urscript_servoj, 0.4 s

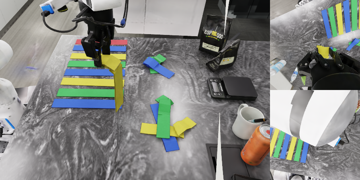R joints -21 -7 -6 -93 -2 87 1, 456 -238 329, 0 -2 -100, 47 88 -2, 50. Camera 472 -766 711, 11 71 -70, 99 -14 1
servoj([-0.3634, -0.1159, -0.1031, -1.6232, -0.0265, 1.5185, 0.0112])
rq_move(113)

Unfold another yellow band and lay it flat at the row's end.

servoj([-0.3467, -0.0793, -0.0991, -1.6127, -0.0226, 1.5401, -0.0530])
rq_move(227)
